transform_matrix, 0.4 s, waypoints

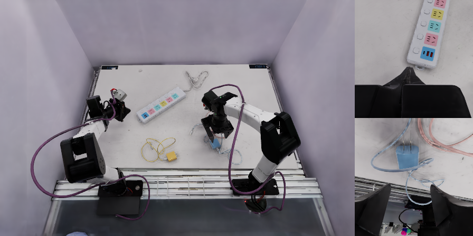R 219 -154 87, 0 -1 -100, 32 -95 0, 66. L 365 291 118, 71 -55 -43, -60 -80 2, 0. Camera -182 25 946, 51 2 -86, -1 -100 -2
right matrix: 0.948 0.318 -0.001 0.219 0.318 -0.948 -0.005 -0.154 -0.003 0.005 -1.000 0.087; gripper: 0.066
left matrix: 0.356 -0.602 0.715 0.365 -0.249 -0.798 -0.548 0.291 0.901 0.017 -0.434 0.118; gripper: 0.000

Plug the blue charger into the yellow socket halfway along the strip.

right matrix: 0.948 0.317 -0.006 0.217 0.317 -0.948 -0.006 -0.153 -0.008 0.004 -1.000 0.072
